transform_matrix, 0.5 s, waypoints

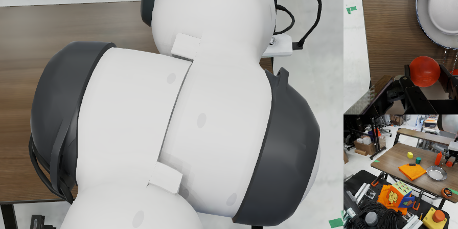R 668 -195 67, 2 -2 -100, -7 100 -2, 43. Camera 88 -87 930, 47 0 -88, 1 -100 0
matrix: -0.997 -0.073 0.022 0.668 -0.073 0.997 -0.015 -0.195 -0.021 -0.017 -1.000 0.067; gripper: 0.043

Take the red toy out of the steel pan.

matrix: -1.000 0.004 0.000 0.733 0.004 1.000 0.003 -0.227 0.000 0.003 -1.000 0.046; gripper: 0.002
